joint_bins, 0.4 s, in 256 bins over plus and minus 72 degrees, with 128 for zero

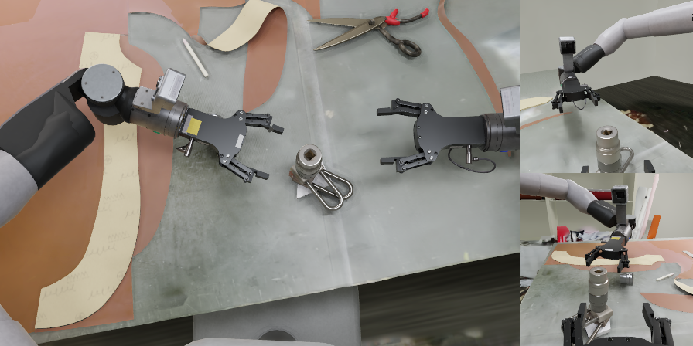R joints 85 69 -116 -82 89 -30 75, 386 -169 140, -1 100 -7, 100 1 0, 69. L joints -79 46 105 -81 -76 -22 -69, 369 12 119, -31 -94 -17, -95 31 -1, 70. Camera 154 6 867, 24 3 -97, 0 -100 -3

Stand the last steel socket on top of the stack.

128 128 128 128 128 128 128 255 101 113 143 141 143 130 110 255
